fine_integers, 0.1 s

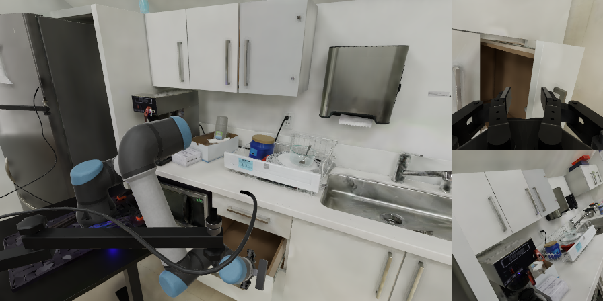R 364 -561 -121, 67 24 -71, -63 -31 -71, 40. Camera -196 -978 657, 66 66 -37, 71 -71 0
36428,-56127,-12112,-20542,13235,-6138,4037

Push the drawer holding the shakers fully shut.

34275,-57876,-17673,-18705,14259,-6723,4030
